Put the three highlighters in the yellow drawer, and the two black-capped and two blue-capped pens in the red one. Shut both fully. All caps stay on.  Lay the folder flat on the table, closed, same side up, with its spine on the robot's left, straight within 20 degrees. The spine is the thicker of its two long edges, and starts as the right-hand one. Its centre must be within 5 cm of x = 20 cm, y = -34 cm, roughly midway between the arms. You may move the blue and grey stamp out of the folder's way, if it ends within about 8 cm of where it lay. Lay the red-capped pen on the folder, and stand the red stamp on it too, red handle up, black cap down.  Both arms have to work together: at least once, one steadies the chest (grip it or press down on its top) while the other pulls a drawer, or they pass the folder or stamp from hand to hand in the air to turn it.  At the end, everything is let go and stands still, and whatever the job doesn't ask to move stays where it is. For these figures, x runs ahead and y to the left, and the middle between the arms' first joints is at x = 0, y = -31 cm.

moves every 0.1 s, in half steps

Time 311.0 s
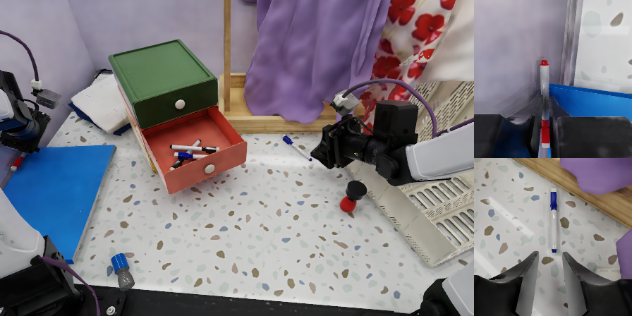C548 R550628371448541575581496558032 L367639376457572554586552499009

R497492506
R497492506 L500504502
R497494504
R498496502
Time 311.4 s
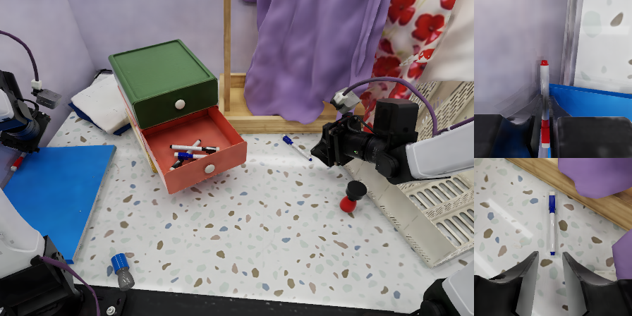C548 R550627372449540576581496558032 L367639376457572554586552499009

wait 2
L500504502
R497498507506498501500 L499504504
R493494517510498500500 L499504506
R489516524510498502500 L499508504
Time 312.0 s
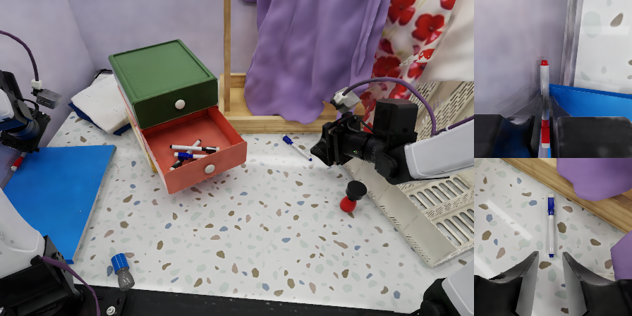C548 R550627372448539576581495558032 L367639376457572554586552499009

R484536530506498501500 L499514504
R483554527502498500500 L500516500
R481560523500498500500 L500516500
R483544517502498500500 L500516500
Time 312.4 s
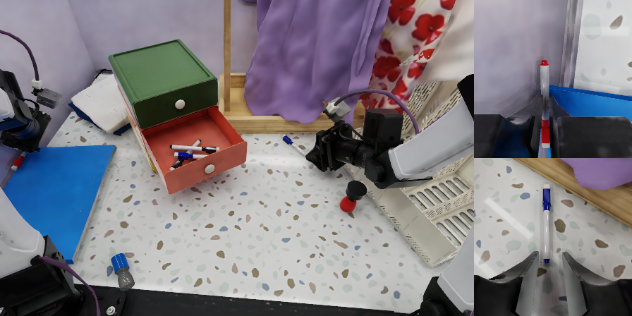C548 R549638376448541575581496558032 L367639376457572554586552499009

R483530515502498500500 L500516498
R488512510 L498516498
R491514502 L498516498
R493514495 L500516498
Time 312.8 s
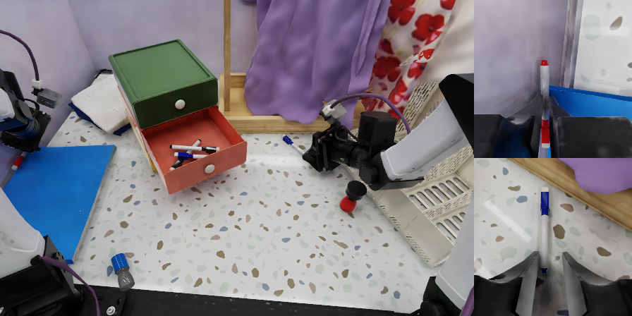C548 R548639379448538576581495558032 L367639377457572554586552499009

R493514493 L500516498
R494514491 L498516498
R494514491 L498518498
R494514491 L498516498
R494514491 L498516498
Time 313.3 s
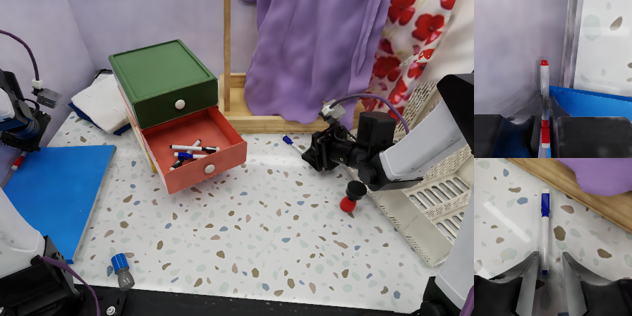C548 R547639379448538576581495558032 L367639377457572554586552499009

R498514491494500497469 L498516498
R500514492494500499468 L500516498
R501514492494500499480 L498516498
R505514493494500499493 L498516498
